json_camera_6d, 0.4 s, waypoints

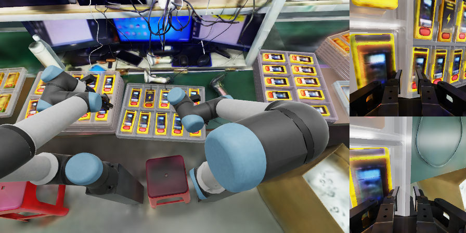R 148 37 969, 50 42 75, 86 -21 -46, 22. L -339 -51 938, 51 40 76, 86 -24 -45, 22. Camera 925, 0 -48 -88
{"right": {"position": [0.148, 0.037, 0.969], "rotation": [0.038, -0.881, 0.471, 0.863, -0.209, -0.461], "gripper": 0.022}, "left": {"position": [-0.339, -0.051, 0.938], "rotation": [-0.004, -0.884, 0.467, 0.862, -0.240, -0.446], "gripper": 0.022}}

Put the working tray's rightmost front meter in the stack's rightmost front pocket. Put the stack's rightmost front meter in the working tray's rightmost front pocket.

{"right": {"position": [0.139, 0.038, 0.971], "rotation": [0.037, -0.881, 0.471, 0.862, -0.211, -0.461], "gripper": 0.022}, "left": {"position": [-0.347, -0.047, 0.940], "rotation": [-0.001, -0.882, 0.471, 0.862, -0.240, -0.447], "gripper": 0.022}}
